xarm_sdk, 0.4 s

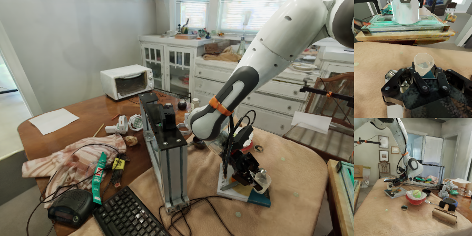R 348 41 67, -86 9 -50, 9 100 2, 49. Camera 381 537 573, 46 -73 -51, -85 -53 -1
arm.set_servo_cartesian([347.8, 41.1, 66.7, 178.1, -59.7, 176.2])
arm.set_gripper_position(472)

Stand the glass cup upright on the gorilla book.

arm.set_servo_cartesian([350.5, 42.1, 51.7, 177.2, -59.8, 176.9])
arm.set_gripper_position(149)
